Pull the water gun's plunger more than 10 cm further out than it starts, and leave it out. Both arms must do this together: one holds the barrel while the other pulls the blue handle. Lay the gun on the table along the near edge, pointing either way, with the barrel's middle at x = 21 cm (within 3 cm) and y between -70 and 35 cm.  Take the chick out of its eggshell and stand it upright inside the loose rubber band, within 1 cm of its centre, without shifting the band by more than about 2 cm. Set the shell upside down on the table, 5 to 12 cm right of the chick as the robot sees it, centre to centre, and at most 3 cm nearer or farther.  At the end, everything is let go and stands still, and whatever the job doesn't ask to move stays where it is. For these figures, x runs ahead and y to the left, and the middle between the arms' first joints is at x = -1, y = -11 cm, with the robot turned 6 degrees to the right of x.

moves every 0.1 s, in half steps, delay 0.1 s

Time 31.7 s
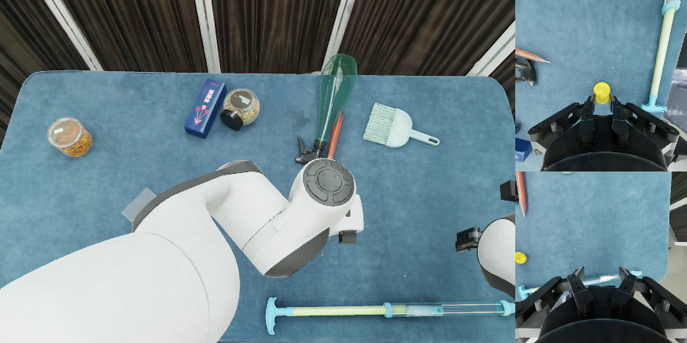C569 R609671275499600500598501483070e565546184 L524690287500600500500500400027e456555226

hold
L503506499
L504506500
L505506503
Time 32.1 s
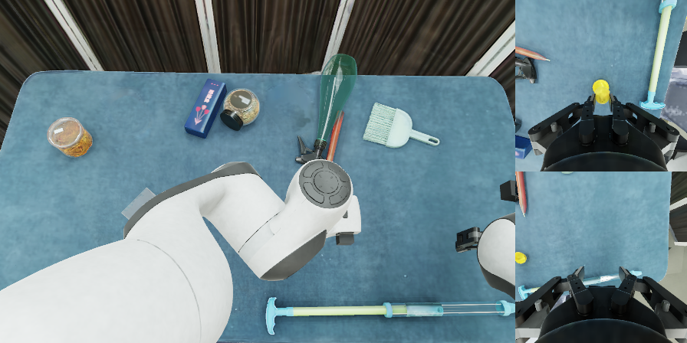C569 R609671275499600500598501483070e565546184 L523689286500600500500500400027e454555224

L505504503
L505504503
L505504503
L505504503
L505504503
L505504503
L505504503
L505504503
L504504504
L506502505
L506502505
L504500504
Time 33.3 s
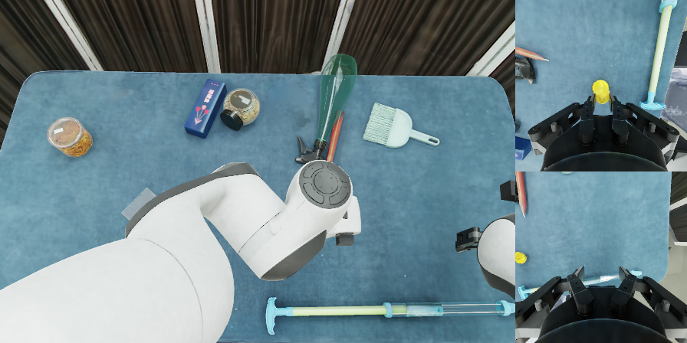C569 R609671275499600500598501483070e565546184 L523690286500600500500500400027e455555225

hold
hold
hold
hold
